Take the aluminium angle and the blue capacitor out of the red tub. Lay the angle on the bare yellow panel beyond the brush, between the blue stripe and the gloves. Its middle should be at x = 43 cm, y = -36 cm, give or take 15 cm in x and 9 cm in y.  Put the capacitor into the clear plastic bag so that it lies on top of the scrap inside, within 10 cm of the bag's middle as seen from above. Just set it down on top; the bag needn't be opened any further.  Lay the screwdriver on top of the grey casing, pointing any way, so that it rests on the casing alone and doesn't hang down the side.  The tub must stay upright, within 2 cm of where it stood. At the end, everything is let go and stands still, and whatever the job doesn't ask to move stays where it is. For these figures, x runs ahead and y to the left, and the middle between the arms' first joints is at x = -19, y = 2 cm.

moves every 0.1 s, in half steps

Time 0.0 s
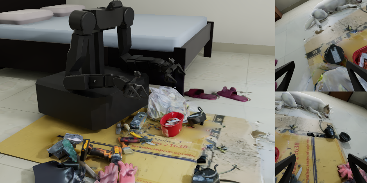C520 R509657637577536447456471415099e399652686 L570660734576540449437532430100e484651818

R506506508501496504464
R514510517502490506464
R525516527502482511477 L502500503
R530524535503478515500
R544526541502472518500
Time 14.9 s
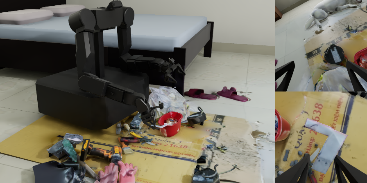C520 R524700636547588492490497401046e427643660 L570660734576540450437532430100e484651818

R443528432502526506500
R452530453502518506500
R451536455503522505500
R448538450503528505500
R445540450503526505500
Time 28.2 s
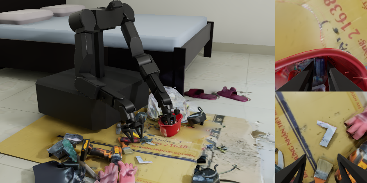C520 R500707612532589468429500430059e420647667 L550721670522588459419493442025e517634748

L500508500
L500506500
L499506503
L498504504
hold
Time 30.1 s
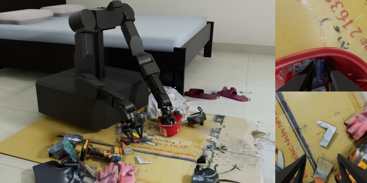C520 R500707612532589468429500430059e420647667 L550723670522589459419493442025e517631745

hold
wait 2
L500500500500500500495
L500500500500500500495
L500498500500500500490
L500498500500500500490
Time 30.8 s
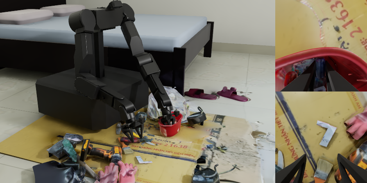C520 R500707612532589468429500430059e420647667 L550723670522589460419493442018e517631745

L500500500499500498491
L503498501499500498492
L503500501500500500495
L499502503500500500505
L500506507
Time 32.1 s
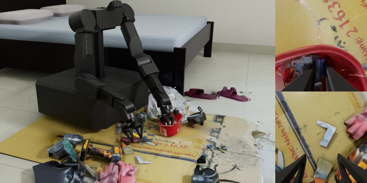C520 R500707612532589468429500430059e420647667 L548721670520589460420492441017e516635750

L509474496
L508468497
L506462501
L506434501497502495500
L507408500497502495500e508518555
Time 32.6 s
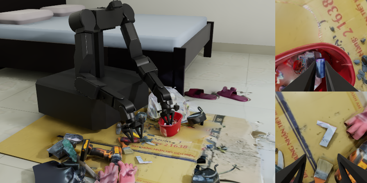C520 R500707612532589468429500430059e420647667 L548713671519590462421492440017e514640757

L508384497493504493500e516514557
L509376499493506490500
L507380503492504491500
L498398511492504496500
L498424516495502496500
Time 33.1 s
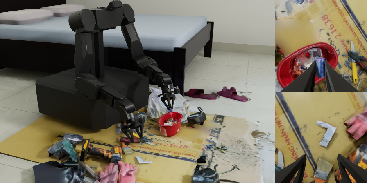C520 R500707612532589468429500430059e420647667 L549688674520589460420492441017e517642768

L503442515
L503466508
L503486505
L502500506
L502500506
L502500506
L503500505
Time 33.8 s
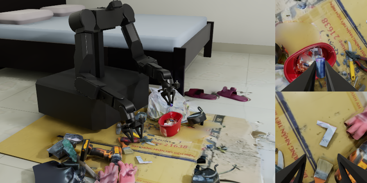C520 R500707612532589468429500430059e420647667 L549682675521588458419492441017e518642770

L502500503
hold
hold
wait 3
L499502506500502500500e500502507
L496504519498506501500e494508523
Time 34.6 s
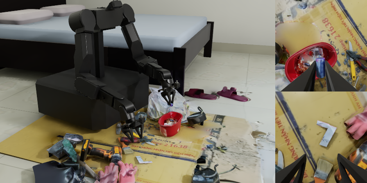C520 R500707612532589468429500430059e420647667 L549682676521588458418493443017e517643772

L493510540499512503500e487516545
L491512566498516504500e476524569
L497508586496518501500e469526588
L497502605498520497500e465524602
L493496617498522494500e460518610
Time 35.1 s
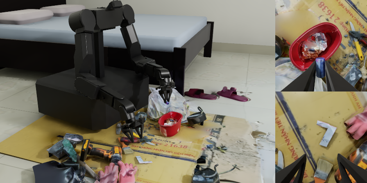C520 R500707612532589468429500430059e420647667 L544686695512588455408493461017e511648791

L493486627499526488500e456510615
L492480637503528486500e453502617
L491474638505528482500e454494615
L489468632508528480500e455486606
L486466624510528479500e459480597
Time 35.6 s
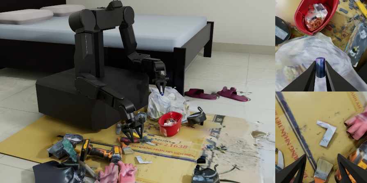C520 R500707612532589468429500430059e420647667 L539684729511590458401507489017e500647818

L490466608510526479500e464478584
L490468590511522483500e473478568
L494472567508516487500e480482549
L498478537503508491500e488488529
L500500500500500500500
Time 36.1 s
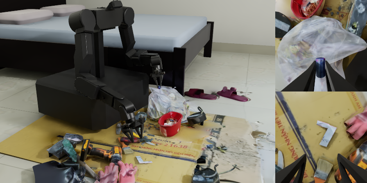C520 R500707612532589468429500430059e420647667 L536679742513592462401516505017e495644829

L500500500500500500500
L508502497
L508500494
L504500492
L503498491
L502496489
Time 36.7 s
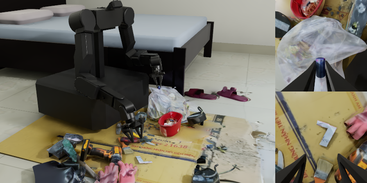C520 R500707612532589468429500430059e420647667 L535680742514592463402517505017e495644829

L501494487
L501494487
L502494484
L502494484
L502494484
L504492492e488510486
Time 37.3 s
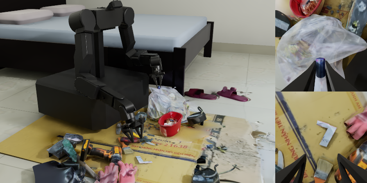C520 R500707612532589468429500430059e420647667 L535680743514592464402517506017e495645829

L507488507496502498500e459522474
L512488528498498497500e431528469
L509496535499494498500e434522476
L499502520e462510489
L501500504
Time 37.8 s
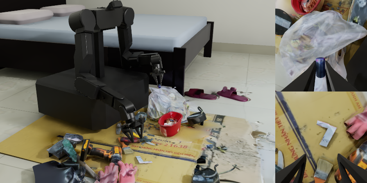C520 R500707612532589468429500430059e420647667 L536678747515592463402518507017e486648824

hold
hold
hold
hold
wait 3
L502510499503502501500e508500497
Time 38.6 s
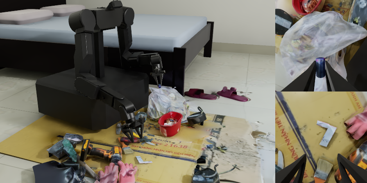C520 R500707612532589468429500430059e420647667 L537678747515592463402519506017e486649823

L506534491509506506500e527500490
L512564482517512511500e554498481
L524592482526516514500e581494470
L528604496534518516500e594488469
L533608517540516514500e595480473
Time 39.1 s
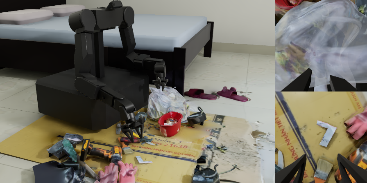C520 R500707612532589468429500430059e420647667 L540694743505598478402509519017e498648818

L533598531539514512500e587478476
L530580538534510508500e571478480
L523552535525506505500e548484490
L514526524512502504500e525490498
L508510516506500501500
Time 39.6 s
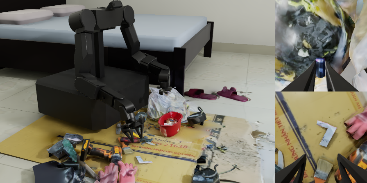C520 R500707612532589468429500430059e420647667 L543707746499600496404500527017e509645814

L509504513
L510504512
L510504512
L509504513
L507504510
L505502504
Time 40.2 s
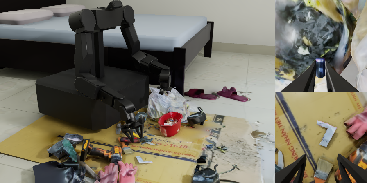C520 R500707612532589468429500430059e420647667 L544707748499600497404500526017e510645814

hold
hold
hold
hold
hold
L498500501501500502523
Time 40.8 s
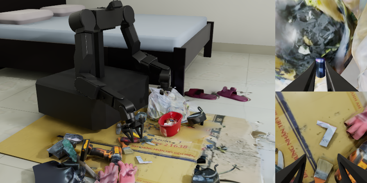C520 R500707612532589468429500430059e420647667 L545707748499600498404500526020e510645814

L498500501501500502523
L499500498498500501516
hold
hold
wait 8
L498492497497500499500e494502502
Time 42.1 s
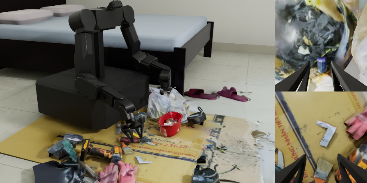C520 R500707612532589468429500430059e420647667 L545708748499600497404499527039e509645814

L493472486488496496500e478508507
L485444469476492492500e457514514
L474416464465488490500e432520521
L468396470461486488500e416522522
L471380478460484483500e408522520
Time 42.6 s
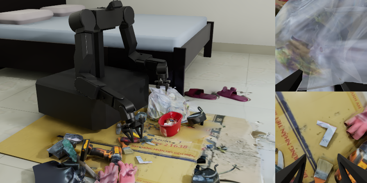C520 R500707612532589468429500430059e420647667 L542691744507597477402511517039e499647819

L476376492462484479500e410516519
L477384505468484480500e417510519
L477406513477486484500e431506515
L484440508485490488500e452504508
L489470498489496495500e474504500
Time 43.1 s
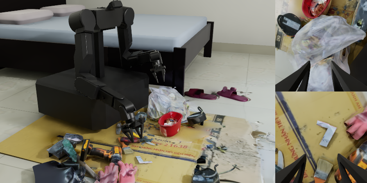C520 R500707612532589468429500430059e420647667 L539670747522589461404526505039e485649823

L492490496
L492496496
L492498496
L492498496
L493500497
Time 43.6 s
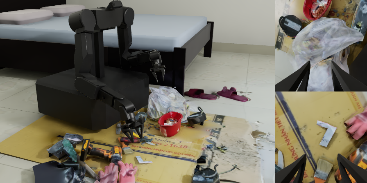C520 R500707612532589468429500430059e420647667 L538670746522589460403526504039e484649823

hold
hold
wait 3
R501498504500494500494
R499498510500488500494
R495494518499478503488
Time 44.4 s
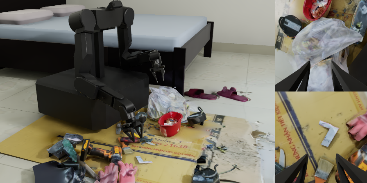C520 R501707613534589470433500426051e419647667 L538670746522589459403526503039e483649823

R493494526501470504488
R497492531499464503488
R497492531500462500488
R495492532501460502488
R491494530499462503488
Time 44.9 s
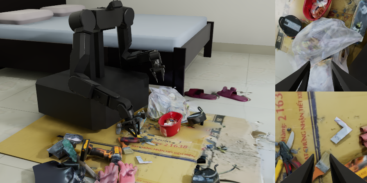C520 R500705622540590483461500408027e412645662 L538670746522589459403526503039e483649823

R494494530499462503493
R496496534499460503500
R495498532499460503500
R494496530499462503500
R494494528499462503500
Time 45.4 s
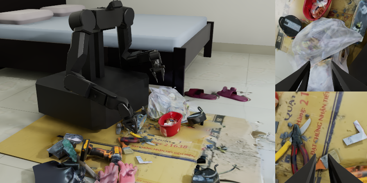C520 R498705632541591499495501400022e408641657 L538670746522589459403526503039e483649823

R500492529501462502500
R502492525500462500500
R508488519499462498500
R502492518498462501500
R496496519498464504500
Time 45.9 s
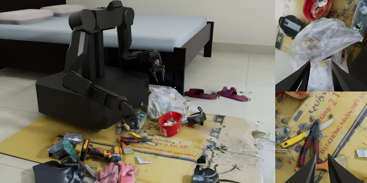C520 R498704642539591515530503405022e409636650 L538670746522589459403526503039e483649823

R495500518498462504500
R497498517497462502500
R496500512496464505500
R495498518498462504500
R495502518497462502500
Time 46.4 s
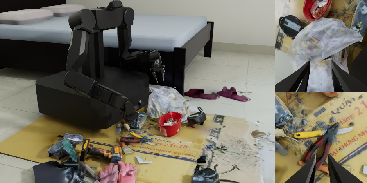C520 R496705651530591528561505421022e414632645 L538670746522589459403526503039e483649823

R496500515497464502500
R494502516498464504500
R497502517498462504500
R495502518499462503500
R496502519498462501500
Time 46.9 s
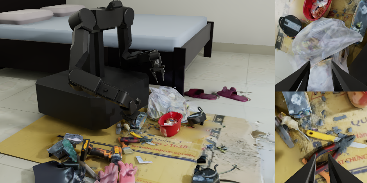C520 R493706659517591538584506447022e421629641 L538670746522589459403526503039e483649823

R494504521497462502500
R497502524497460502500
R500500526498460501500
R502498528500460500500
R502500532500458500500
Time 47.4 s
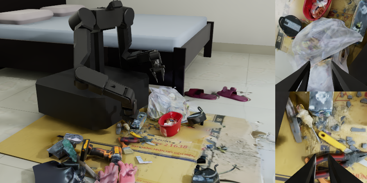C520 R489709665501591541597509477022e430624638 L538670746522589459403526503039e483649823

R502502535498458501500
R505502537499458498500
R507502532499464498500e556474494
R505500523499472498500
R507496517500478500500
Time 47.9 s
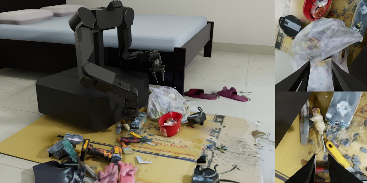C520 R486711672489591541599510505022e440619637 L538670746522589459403526503039e483649823

R509498513497480499500
R510498515499480498500
R512496514501480497500
R510496512499482498500
R510498512498482497500
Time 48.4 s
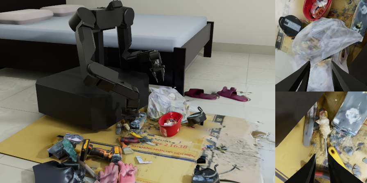C520 R485712675482590539597511519022e445618637 L538670746522589459403526503039e483649823

R514496510498488497500
R514492503499494498500
R517492501
R517492496
R515494497
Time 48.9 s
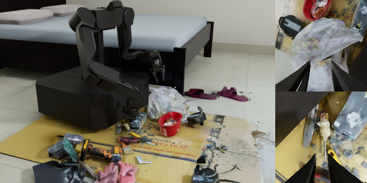C520 R485712677481590539597511523022e446618638 L538670746522589459403526503039e483649823

R515494497
R513496498
R506498498
hold
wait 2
R501514502500494500500
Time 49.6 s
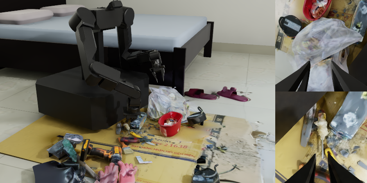C520 R487712677482591538597509524022e448618638 L538670746522589459403526503039e483649823

R501528504500490500500
R498536508498492501500
R494538509
R489538509
R482540512
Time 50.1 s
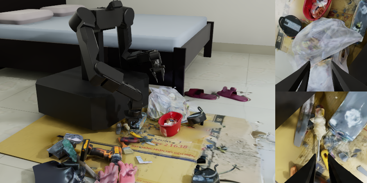C520 R489718677482592536595508529022e452619641 L538670746522589459403526503039e483649823

R477532515
R473532518
R481530515
R481530518
R478524517
